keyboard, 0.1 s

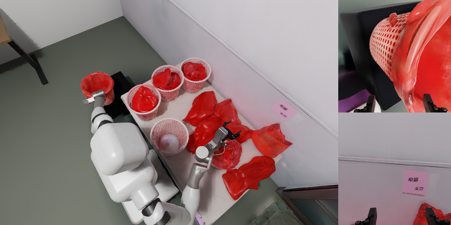R 375 890 356, 78 2 62, 62 -6 -78, 69. L -618 1294 820, -31 81 49, -38 -58 72, 70. Camera 1576, 0 89 45, 100 0 0

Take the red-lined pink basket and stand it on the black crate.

-
